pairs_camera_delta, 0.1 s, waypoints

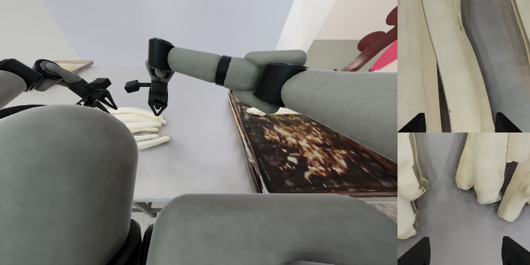R -176 -94 502, -30 67 68, -18 -74 65, 44. L -368 -91 499, 48 61 64, -9 75 -65, 42. Base. Camera 422, 0 -70 -72

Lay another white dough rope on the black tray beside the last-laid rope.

R: position x=+1 y=+0 z=+0 rotation rx=-0.2 ry=-0.3 rz=+0.0 grip=+1 | L: position x=+0 y=+0 z=+0 grip=-1 | base forward=+0 left=+0 turn_left=+0.0
